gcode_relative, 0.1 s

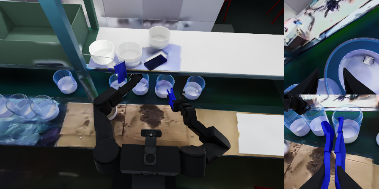R 417 -165 285, 73 39 -56, 33 -92 -21, 15. L 706 121 208, 77 4 -63, -32 -84 -44, 42. Camera -146 40 1254, 53 2 -85, 5 -100 2

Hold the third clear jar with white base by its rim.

T1 G91 G1 X0.0 Y0.0 Z0.0 A0.0 B0.0 C0.0 S0.0
T2 G91 G1 X-4.6 Y12.2 Z5.6 A-0.3 B-1.3 C0.8 S43.0
